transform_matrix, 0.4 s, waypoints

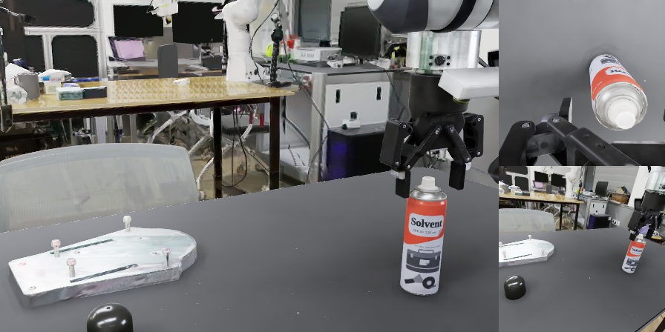R 404 -122 144, 0 -1 -100, 0 100 -1, 87. Camera -153 378 375, 89 -37 -26, -38 -92 0
matrix: -1.000 -0.001 0.000 0.404 -0.001 1.000 -0.014 -0.122 0.000 -0.014 -1.000 0.144; gripper: 0.087

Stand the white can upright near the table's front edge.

matrix: -1.000 0.010 -0.005 0.405 0.010 1.000 0.000 -0.120 0.005 0.000 -1.000 0.115
